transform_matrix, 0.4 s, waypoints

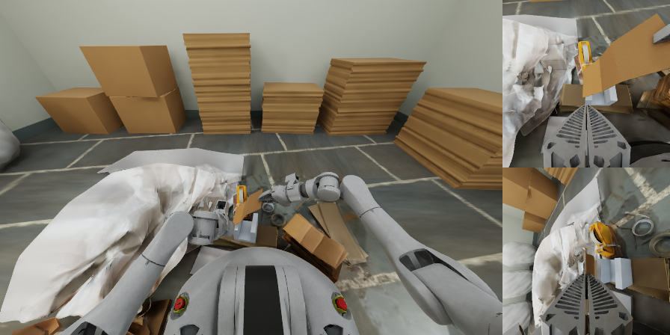R 544 -18 371, 36 67 -65, -8 -67 -74, 1. L 448 136 287, 50 -7 -86, -14 -99 0, 0. Base. Camera 45 25 976, 78 0 -63, 0 -100 0
right matrix: 0.929 -0.084 0.360 0.544 -0.320 -0.670 0.670 -0.018 0.185 -0.737 -0.650 0.371; gripper: 0.001
left matrix: 0.853 -0.141 0.502 0.448 -0.121 -0.990 -0.072 0.136 0.507 0.001 -0.862 0.287; gripper: 0.000
base: 0.000 0.000 0.000

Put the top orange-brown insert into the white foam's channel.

right matrix: 0.935 -0.088 0.344 0.537 -0.305 -0.695 0.651 -0.015 0.182 -0.713 -0.677 0.347; gripper: 0.000
left matrix: 0.853 -0.142 0.502 0.448 -0.122 -0.990 -0.073 0.136 0.507 0.001 -0.862 0.287
